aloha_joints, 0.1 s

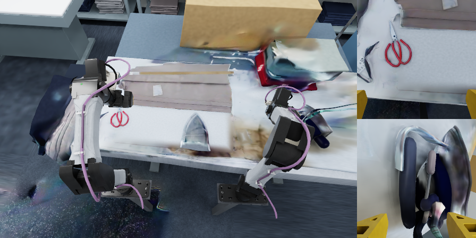R joints -21 96 55 -14 35 -52, 330 -481 102, 22 -70 -67, 24 -63 74, 51. L joints 9 74 84 -73 4 8, 286 285 271, 46 0 -89, 0 -100 0, 92. Camera -164 12 926, 50 3 -87, 5 -100 0
[0.160, 1.293, 1.466, -1.267, 0.069, 0.140, 0.99, -0.370, 1.682, 0.961, -0.244, 0.613, -0.914, 0.55]

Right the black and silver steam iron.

[0.160, 1.293, 1.466, -1.267, 0.069, 0.140, 1.00, -0.383, 1.717, 0.908, -0.126, 0.607, -0.956, 0.54]
